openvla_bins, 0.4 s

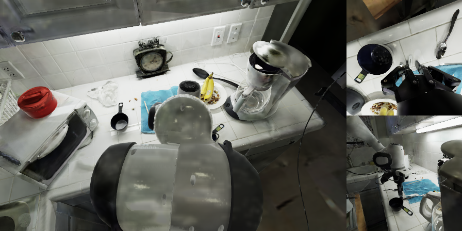R 58 93 908, 1 56 83, -100 -3 4, 26. Camera 817, -2 -56 -83

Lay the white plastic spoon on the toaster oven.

128 128 128 128 128 128 0
